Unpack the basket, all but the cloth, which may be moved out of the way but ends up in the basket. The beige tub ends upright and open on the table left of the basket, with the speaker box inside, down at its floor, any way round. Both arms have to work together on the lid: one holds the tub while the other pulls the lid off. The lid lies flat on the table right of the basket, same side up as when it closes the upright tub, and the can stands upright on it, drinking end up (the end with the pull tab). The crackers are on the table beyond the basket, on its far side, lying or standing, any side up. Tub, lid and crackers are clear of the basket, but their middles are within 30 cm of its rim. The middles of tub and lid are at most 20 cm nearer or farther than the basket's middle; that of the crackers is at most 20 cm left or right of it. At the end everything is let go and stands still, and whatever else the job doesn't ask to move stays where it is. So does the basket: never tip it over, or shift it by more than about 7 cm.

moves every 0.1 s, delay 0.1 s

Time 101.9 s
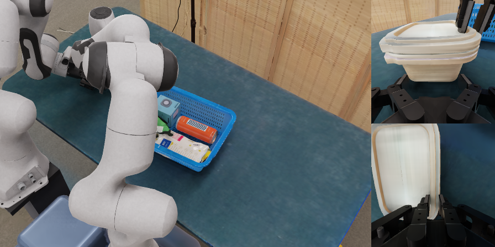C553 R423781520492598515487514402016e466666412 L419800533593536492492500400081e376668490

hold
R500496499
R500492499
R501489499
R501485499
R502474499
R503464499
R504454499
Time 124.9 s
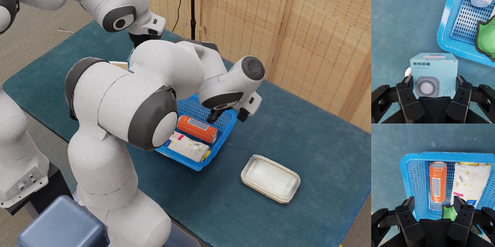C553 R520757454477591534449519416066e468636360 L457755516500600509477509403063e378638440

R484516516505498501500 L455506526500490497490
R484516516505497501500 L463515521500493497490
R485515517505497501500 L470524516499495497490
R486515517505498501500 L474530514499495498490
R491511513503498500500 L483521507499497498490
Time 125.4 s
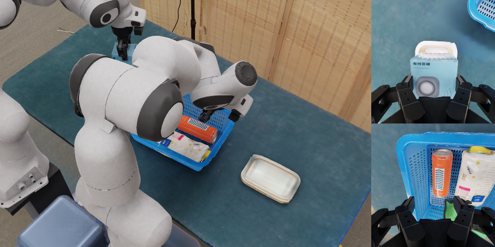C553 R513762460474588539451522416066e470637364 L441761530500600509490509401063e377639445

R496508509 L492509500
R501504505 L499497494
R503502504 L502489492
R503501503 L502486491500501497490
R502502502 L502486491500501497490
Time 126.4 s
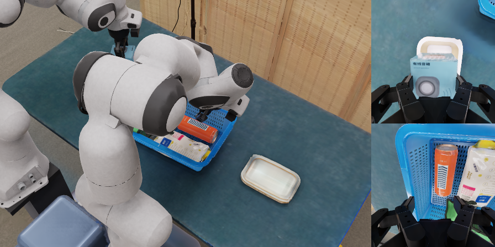C553 R512764463473588540452524415066e471638367 L439764532502600509492510401063e378639447

L497502499
L499502501
L500502502
L501501502
L501501502
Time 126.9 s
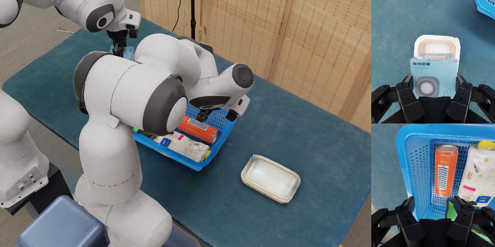C553 R512764463473588540452524416066e472638368 L438765530502600509492509401063e377639446

L501501502
L501501502
L501501502
L501501502
L501501502
L502501502
R494517501495500503500 L499512503499502500490
R488533502490501506500 L497523504499504500490
R485547503487501508500 L496533505499504500490
R486555504485501509500 L497538506500504500490
R491555506488500506500 L499539506501503499490
R496551506492500504500 L501538505
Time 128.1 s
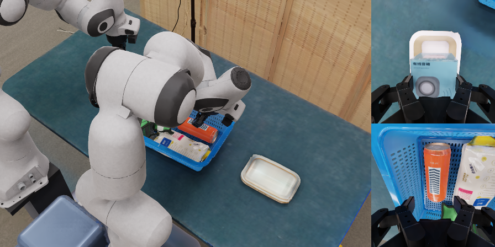C553 R508775463468589532451513414066e476641374 L436773531501600506488506401062e380641450

R500545507495500502500 L502535504
R503540507497500500500 L503533503
R503532507 L503527503
R503526506 L503522503
R503521505 L503517503
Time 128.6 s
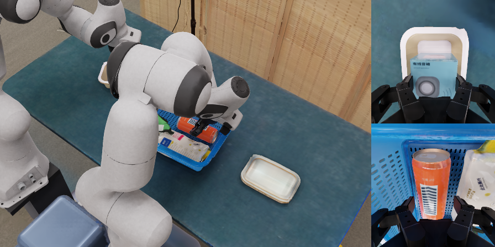C553 R507790464465590527450507413066e484647385 L435785531501600506487506401062e385645457

R503519505 L503514503
R503513504 L503509504
R503509503 L503505504
R503505503 L503503504
R503503502 L503503504
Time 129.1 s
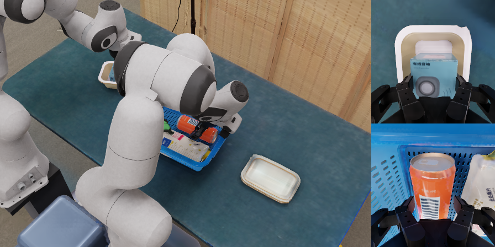C553 R507795465465590527450507413066e486650389 L435789531501600506487506401062e386647460

R503503502 L503503504
R502503502 L502503503
R502503501 L501503501
R501502501 L500503500
L499502500
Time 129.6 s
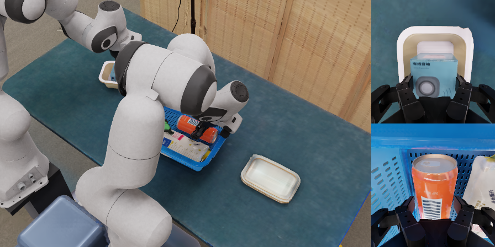C553 R508796465466590527450507413066e486650389 L436789532502600507487508401062e387647460

L499502499
L499502499
L499502499
L499502499
L499502499
L499502499
L499502499
R500499499500500500460 L499502499500500501523
R500500499500500500460 L499502499500500501523
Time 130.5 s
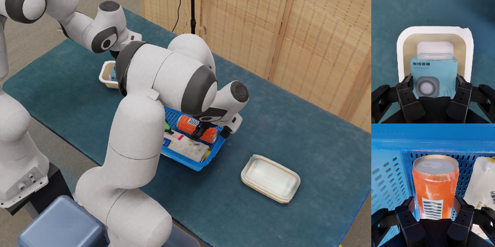C553 R508796465466590527450507413064e487651389 L437789532502600508487508401063e387647460

R500499499500500500460 L499502499500500501523
R500500500500500500460 L499500499500500500516
R500500499500500500460 L500495499500500500508
R500500499500500500460 L501493499
R500500499 L501493499
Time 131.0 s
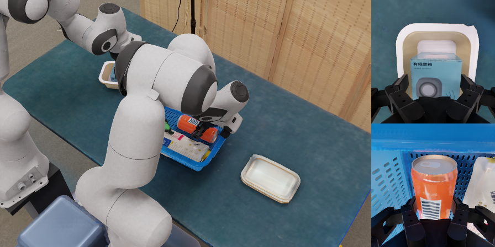C553 R508796465466590527450507413054e487651389 L436791532502600508487508401085e388648461

R500500499 L501493499
R500500499 L501493498
R500500499 L500494498
R500500499 L499496498
R500500499 L498498497
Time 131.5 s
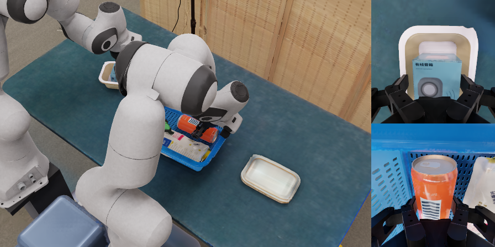C553 R508796465466590527450507413054e487651389 L437790532503600508487509401085e387647460

R500500499 L498500498
R500500499 L499501498
R499487499 L499488497
R499474498 L499474497
R498460497 L502461496499501499500
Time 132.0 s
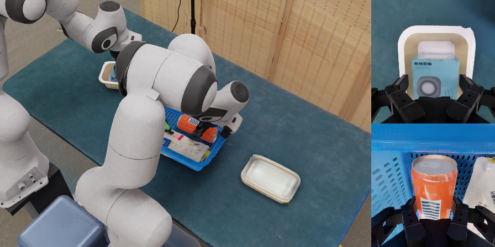C553 R508796465466590527450507413054e486650388 L436788532502600507487507401085e386646459

R497447496 L505452495
R496429494497501498490 L511448492499503496500
R496416492495501496490 L515449490498504494500
R495407491493502494490 L519453489497505493500
R493403490493502493490 L520458488497506493500
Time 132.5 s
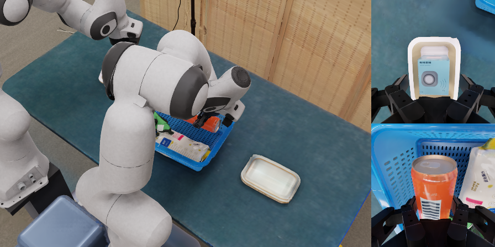C553 R509780467469591526451508413054e480644380 L440772529505600506484507401085e380641450

R496410486493502492490 L523467488496507493500
R501418481493502492490 L526473488496507492500
R516440470487504484490 L530483488495508491491
R529458462482505477490 L533491487494509489491
R543476455478506471490 L536498486494510489487
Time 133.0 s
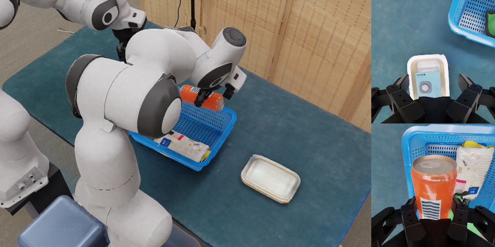C553 R512752464482597518452507413054e468637364 L449760523514599500477504403079e377638443

R550488451477507469490 L538503485494511489493
R555494449477507467490 L540506485494511489489
R558495448477507466490 L543508486494511489494
R559494449477507465490 L544510487494510488490
R560493450478507465490 L544510488494510488494
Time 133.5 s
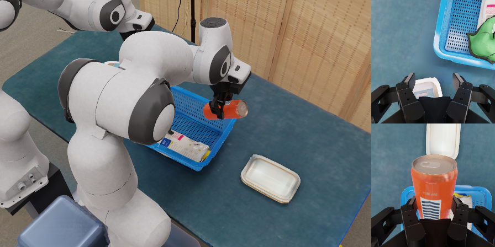C553 R531751447520597490451501413054e466636361 L461759514527596490465500406062e378639443

R559494454478506464490 L544511488494510488490
R558496456479506464490 L544511489494510489494
R554503462482505467490 L544510489495510489490
R550509467485505471490 L545510489495510488494
R544517472488504476490 L534509495496507491500
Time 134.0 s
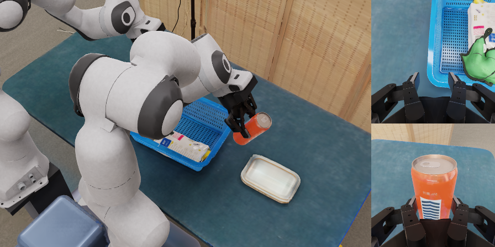C553 R550753430554576464447497415054e471637366 L474761506537591480453499412047e383640447

R540522476490504479490 L523508501497504494500
R538525479491503480490 L513507507499502497500
R538526481491503480490 L509505509
R539526482491502479490 L508504509
R541526484492502479490 L507504509
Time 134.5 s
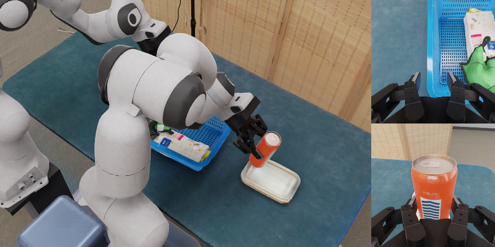C553 R561766419566559453444496417054e481642375 L480762503540588476449500414045e385642449

R534514492494501483490 L506505508
R527502500497501486490 L503505506
R520490507499500489490 L501504505
R517481509500500490490 L500501503
R515478508500499490490
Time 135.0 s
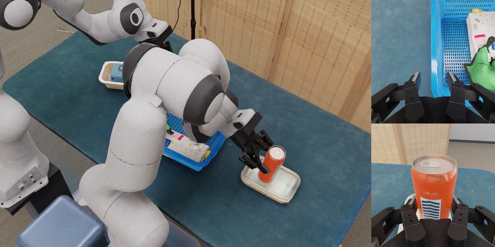C553 R566777414569550448442495418054e490649383 L482763505541588475449500414045e387643451

R514478506500499490490 L499498500
R511483504500499492490 L499498499
R506489502500500495490 L499498498
R502494500 L499498498
R500497498 L499498498
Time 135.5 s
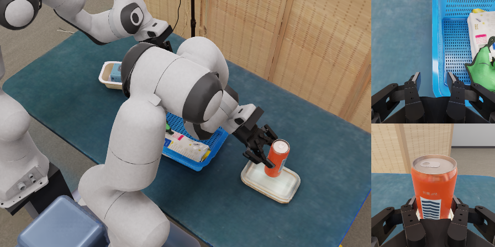C553 R570772416574544448443500418054e489649384 L482763505541588475449500414045e387643451

R500499498 L499498498
L499498498
L499499498
L498499498
L498499498
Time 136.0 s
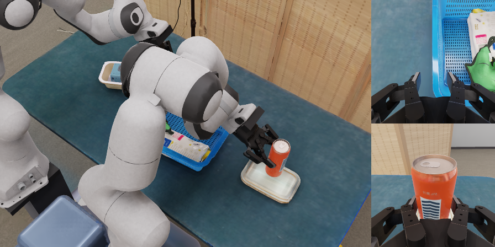C553 R570771416574543448442500418054e489649384 L482763506542588475449500414045e387643451

R498501499 L498500498
R498501499 L498500498
R498501499 L498501498
L498501498
hold
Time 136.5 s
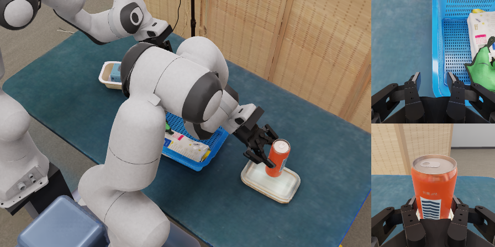C553 R570771416574543448442500418054e489649384 L482763505542588475449500414045e387643451

hold
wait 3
R499508501 L505510498
R499515502501500501490 L510521495
R499521502 L514530492
R500527503502500502490 L518538493
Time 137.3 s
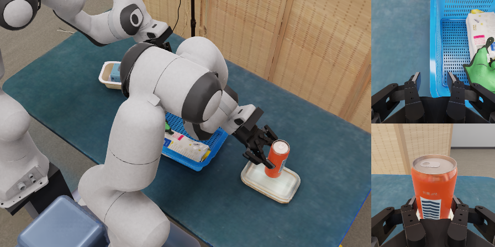C553 R570772415574544448443500418054e489649384 L482764503541587475449499414045e387643451

R501527503 L518538495
R502525503 L517535498
R504522502 L516530501
R505519503 L516525503
R506515504 L515518505
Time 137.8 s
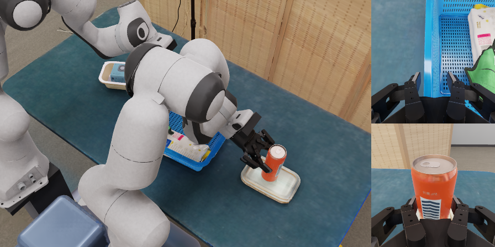C553 R568778415573545449443499418054e491651386 L485775499541588474449498414045e392646455

R506512504 L513512507
R507510505 L512508508
R507509505 L511506508
R507509505 L510506508
R507509505 L510507508
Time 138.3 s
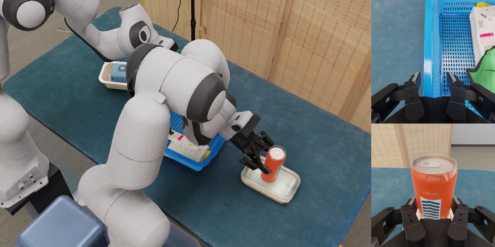C553 R568779415573545449443499418054e492652387 L486777499541588475449499414045e393648456

R507509504 L509507507
R505508502 L507506505
R503505501 L504504503
R501502500 L501501501
hold
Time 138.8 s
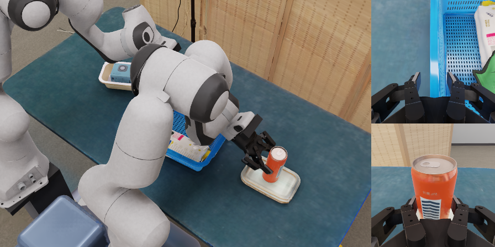C553 R570781416573545449443500418054e493653388 L489779500541588475449500414045e395650458

L498498500
L498497500
L498498499
L498498499
L498498499
L498498499
L498498499
L498498499
R499500499500500500531 L498498498500499500460
R499500499500500500531 L498498498499499500460
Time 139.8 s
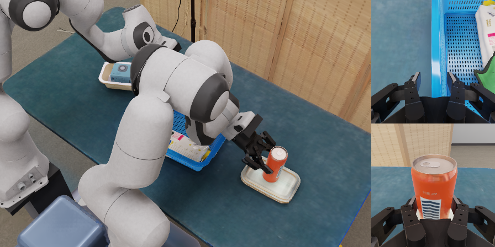C553 R570781416573545449442500418054e493653388 L489779501542588475449500414044e395650458

R499500499500500500531 L498499498499499500460
R499500499500500500524 L497500498500500500467
R499500499500500500516 L497501499500500500476
R499500499500500500507 L498501500500500500482
L498501500500500500482
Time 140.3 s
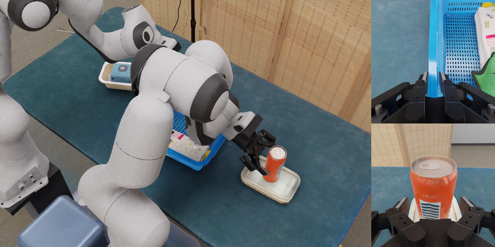C553 R570781416573545449442500418085e493653388 L489778501542587475450500414019e395649458

L498501500500500500482
L498501500
L498501500
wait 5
R492491506
R483483512
R475475517
R469469518
R462458520501501508500
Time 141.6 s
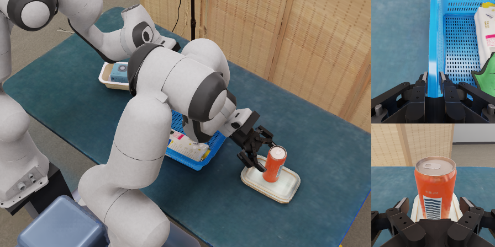C553 R567778419574546450443502418085e491651387 L488778501542587475450500414019e395649457

R458450521503502516500
R453445525506502526500
R450443529510502532500
R444456534512501535475
R440470538513501536475
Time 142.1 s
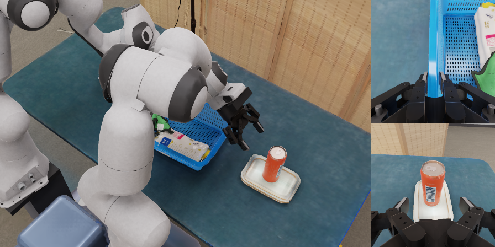C553 R551763430559565452440494420083e480643378 L488778501542587475450500414019e395649458

R436488544513500536460
R433501549513500537464
R432508552513500537460
R432509554513501537460
R440513551512501533460
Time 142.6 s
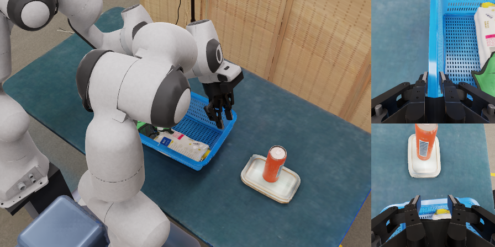C553 R526758444523591464443483420042e473639372 L488778501542587475450500414019e395649458

R447518548511500530463
R458527541508499523472
R466535535506499519480
R471539531505499515489
R473541530505500514500
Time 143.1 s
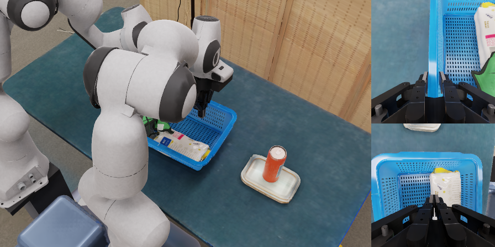C553 R509764456496597475447477419002e476641376 L488778501542587475450500414019e395649458

R480529525504499511500
R487517520503499508500
R492506517502499506499
R495500515503499505499
R495499514503499505499
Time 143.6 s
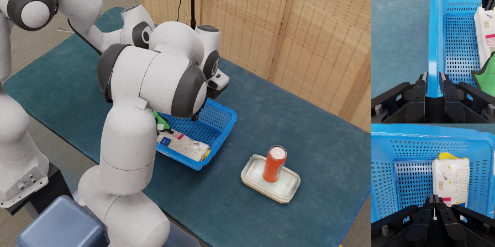C553 R505774460490597476448475418002e480644381 L488778501542587475450500414019e395649458

R494499512502499505499
R496501510501499504499
R497502506
R498502503
hold
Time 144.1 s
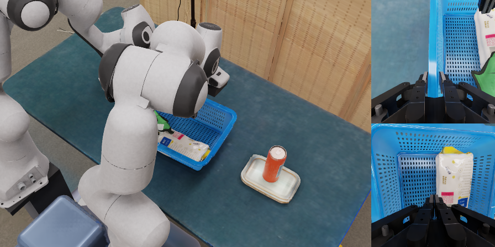C553 R504773463486597479450475417002e481645382 L488778501542587475450500414019e395649458

hold
R500498497
R500498497
R500498498
R500498498
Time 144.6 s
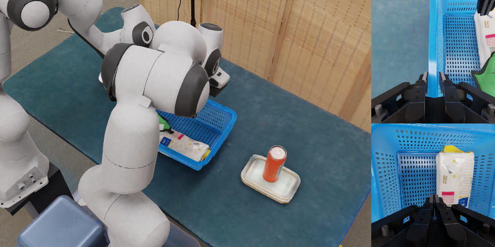C553 R504774463485596478450474417002e482645383 L488778501542587475450500414019e395649458

R500498498
R500499499
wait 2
R500511498
R499523498
R499534497
R500545497
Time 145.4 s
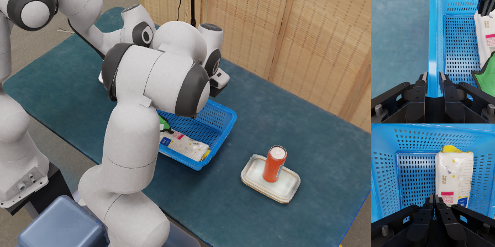C553 R503775463485596477450473418002e483646383 L488778501542587475449500414019e395649458

R501549498
R502550498
R503543497499501498499
R503536497496501499499
R503530498495501500499
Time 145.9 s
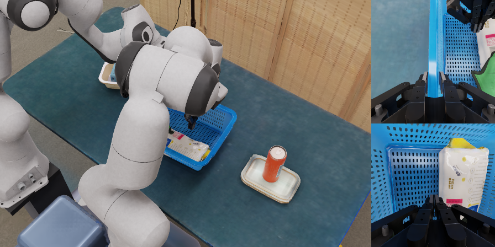C553 R502789461482595476451470418002e488651389 L488778501542587475449500414019e395649458

R503526501494501500499
R503524501492500501499
R502522499490500501499
R501519497488500503499
R500516495486500504499
